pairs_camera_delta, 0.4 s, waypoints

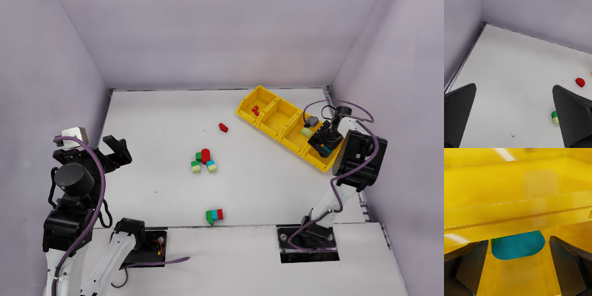R 455 -2 1062, -2 23 97, 67 -72 18, 74. L -325 -6 679, -18 -77 61, 96 -26 -5, 95. Camera 947, 0 -51 -86

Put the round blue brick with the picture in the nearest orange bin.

R: position x=+1 y=-4 z=-3 rotation rx=+0.7 ry=+0.4 rz=+0.3 grip=-1 | L: position x=+0 y=+0 z=+0
